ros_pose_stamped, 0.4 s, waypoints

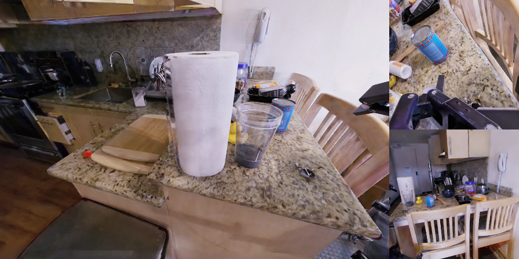R 312 163 173, 49 -69 -53, -86 -28 -43, 88. Camera 328 543 303, 70 -49 -53, -58 -81 -2
pose: {position: {x: 0.3116, y: 0.1632, z: 0.1731}, orientation: {x: 0.644, y: -0.593, z: 0.472, w: 0.102}}
gripper: {position: 0.0879}

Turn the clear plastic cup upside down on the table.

pose: {position: {x: 0.3435, y: 0.1857, z: 0.1846}, orientation: {x: 0.732, y: -0.404, z: 0.543, w: 0.075}}
